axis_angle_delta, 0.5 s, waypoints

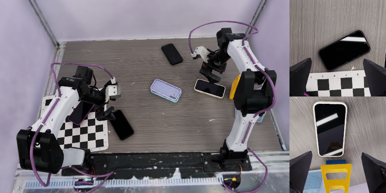R 392 -294 113, 16 25 -96, 92 -39 5, 89. L 214 169 144, 3 -73 -68, -100 -6 2, 89. Camera -202 12 948, 50 3 -86, -2 -100 -4

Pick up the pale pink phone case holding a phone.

right position: -1.0 -0.7 -3.1; rotation: -0.20 0.98 0.05 4.9; gripper: 9.0
left position: 0.3 -0.5 0.1; rotation: 0.91 0.03 -0.42 6.1; gripper: 8.9
